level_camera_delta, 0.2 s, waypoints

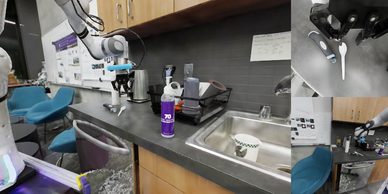R -135 150 838, 5 99 -14, 100 -6 -6, 45. Camera 240, -1 19 98, 100 3 0

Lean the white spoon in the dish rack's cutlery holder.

R488509507496498507501
